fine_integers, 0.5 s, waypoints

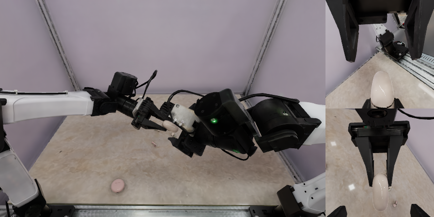R 139 -51 307, 64 57 -52, 77 -47 43, 71. L 184 -12 274, -41 -89 -21, -76 46 -45, 23. Camera -179 -11 642, 77 1 -64, 1 -100 -1
13851,-5082,30725,-21431,-15682,-14855,7131,18394,-1190,27430,6267,-18377,11362,2271

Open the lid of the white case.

14752,-4893,29568,-21507,-15670,-15055,5398,18394,-1190,27429,6258,-18377,11368,1653
